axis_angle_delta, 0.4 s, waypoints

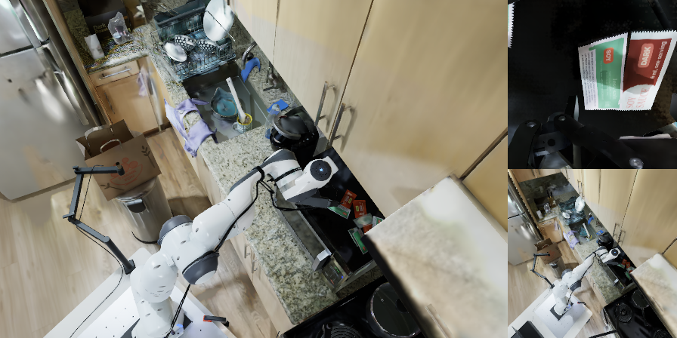R 707 -137 314, 31 22 -92, -55 84 1, 88. Camera -18 -451 1654, 40 33 -85, 66 -75 2

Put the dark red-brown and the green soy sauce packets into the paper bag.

position: -0.2 0.2 -2.1; rotation: -0.15 -0.20 0.97 1.3
